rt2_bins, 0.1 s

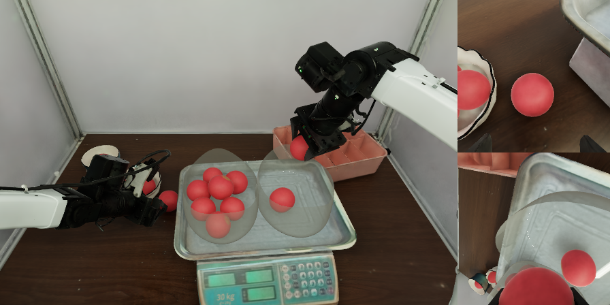R 343 -157 255, 33 19 -92, -84 -39 -38, 50. L 333 205 84, 62 -39 -68, -53 -85 1, 76. Camera -162 14 657, 77 -1 -64, -1 -100 0

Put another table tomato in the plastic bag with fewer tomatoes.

0 128 128 128 129 128 128 128 128 128 128 128 128 128 50
